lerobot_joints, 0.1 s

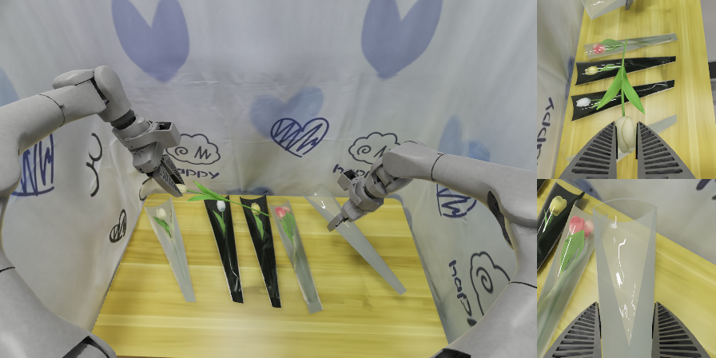R joints 44 -45 -131 -87 108 -49 2, 609 -217 98, 27 18 -94, 55 -84 0, 80. L joints -67 40 153 -71 -63 6 -76, 565 274 291, 2 -32 -95, -100 -5 -1, 29. Camera -51 -7 937, 71 3 -70, 4 -100 -1
{"right_j1.pos": 44.5, "right_j2.pos": -45.3, "right_j3.pos": -131.4, "right_j4.pos": -87.0, "right_j5.pos": 108.0, "right_j6.pos": -49.5, "right_j7.pos": 1.6, "right_grip.pos": 67, "left_j1.pos": -66.8, "left_j2.pos": 39.5, "left_j3.pos": 152.8, "left_j4.pos": -70.9, "left_j5.pos": -62.5, "left_j6.pos": 5.8, "left_j7.pos": -75.8, "left_grip.pos": 24}

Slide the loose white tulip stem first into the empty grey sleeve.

{"right_j1.pos": 43.2, "right_j2.pos": -46.0, "right_j3.pos": -129.9, "right_j4.pos": -86.0, "right_j5.pos": 93.1, "right_j6.pos": -47.6, "right_j7.pos": 15.8, "right_grip.pos": 62, "left_j1.pos": -66.8, "left_j2.pos": 39.5, "left_j3.pos": 152.8, "left_j4.pos": -70.9, "left_j5.pos": -62.5, "left_j6.pos": 5.8, "left_j7.pos": -75.8, "left_grip.pos": 21}
